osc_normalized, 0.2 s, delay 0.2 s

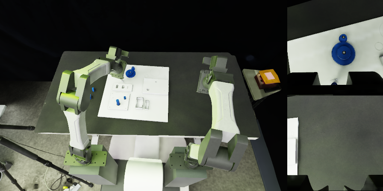R 290 -305 168, 56 -10 -83, -18 -98 0, 29. L 453 120 52, 53 -18 -83, -32 -95 0, 10. Camera -172 -42 878, 52 3 -85, 3 -100 -1

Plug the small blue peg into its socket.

[0.000, 0.000, 0.000, 0.000, 0.000, 0.000, 0.22, 0.003, -0.002, -0.012, 0.000, 0.000, 0.000, 1.00]
